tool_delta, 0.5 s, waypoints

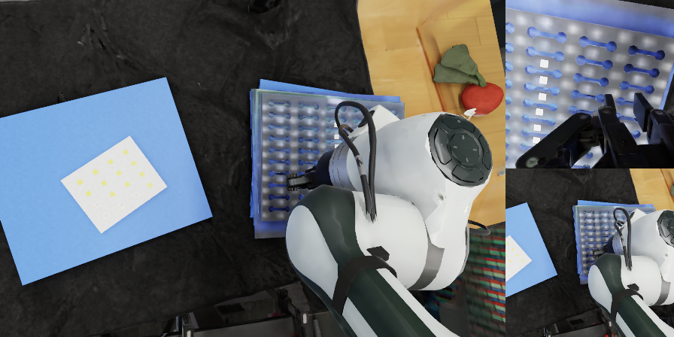R 262 618 33, -2 100 -1, -98 -2 -20, 21. Camera 720, 26 96 8, 97 -26 0

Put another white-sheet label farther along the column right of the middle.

R486705506502500472501
